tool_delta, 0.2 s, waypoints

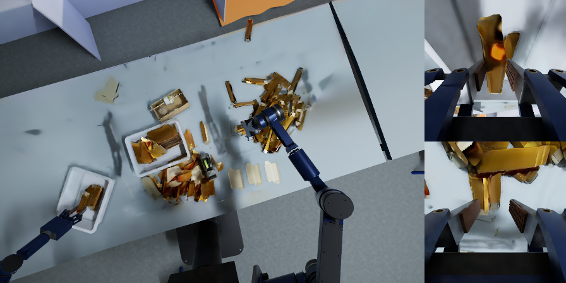R 191 1069 133, 0 100 1, 37 1 -93, 48. L -695 1026 -287, 11 93 34, -95 0 32, 31. Camera 1133, 0 100 7, 100 0 0

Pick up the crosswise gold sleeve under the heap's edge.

R501501511499500500501 L504499512501502501469
